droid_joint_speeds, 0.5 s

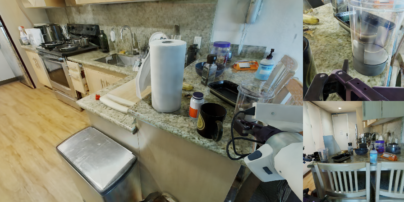R joints 17 -9 36 -158 -68 103 -32, 367 89 59, 61 -74 -29, -77 -64 0, 87. Camera 263 586 383, 69 -50 -53, -60 -80 -2

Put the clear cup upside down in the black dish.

[-0.14, 0.05, -0.10, -0.04, -0.24, 0.10, 0.06, 0.00]
